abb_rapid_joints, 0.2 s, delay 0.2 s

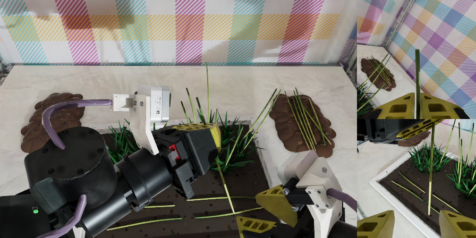R joints 76 32 39 -35 25 19, 128 -99 239, 61 67 -43, 70 -71 -9, 39. L joints -62 71 38 35 -8 -34, 221 -48 289, 60 -80 2, -67 -48 57, 4. Camera -30 -1 585, 68 -1 -73, -1 -100 0
T_ROB_R: MoveAbsJ [75.8,31.7,39.2,-35.3,25.0,18.6], vmax, fine, tool0;
T_ROB_R: g_MoveTo 39.1;
T_ROB_L: MoveAbsJ [-61.5,71.5,38.3,35.2,-8.3,-33.5], vmax, fine, tool0;
T_ROB_L: g_MoveTo 4.1;

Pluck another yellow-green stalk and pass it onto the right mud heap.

T_ROB_R: MoveAbsJ [75.9,29.1,38.5,-35.2,26.6,18.9], vmax, fine, tool0;
T_ROB_R: g_MoveTo 40.4;
T_ROB_L: MoveAbsJ [-61.6,71.1,37.8,32.5,-6.6,-34.3], vmax, fine, tool0;
T_ROB_L: g_MoveTo 0.0;
